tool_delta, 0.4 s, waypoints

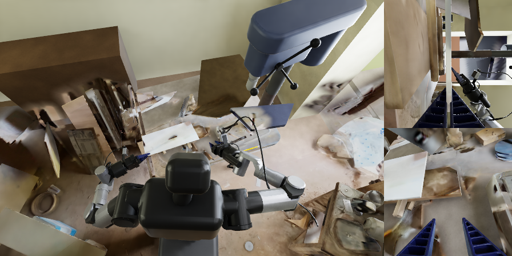R 130 1223 549, -47 53 71, 88 25 40, 39. L -269 1241 479, 84 1 55, 1 -100 0, 6. Camera 1315, 0 88 47, 100 0 0

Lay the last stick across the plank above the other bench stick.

R500500500500500500501 L495491517500500500494
